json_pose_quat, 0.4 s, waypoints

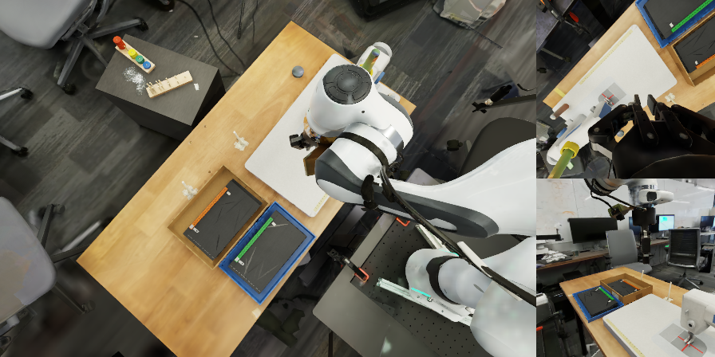R 513 -23 279, 2 -3 -100, 63 78 -1, 22. Camera 454 226 1007, 12 -14 -98, -76 -65 0
{"arm": {"position": [0.513, -0.023, 0.279], "rotation": [0.013, 0.335, 0.942, -0.009], "gripper": 0.022}}

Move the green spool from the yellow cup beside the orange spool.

{"arm": {"position": [0.518, -0.112, 0.348], "rotation": [-0.001, 0.202, 0.979, 0.001]}}
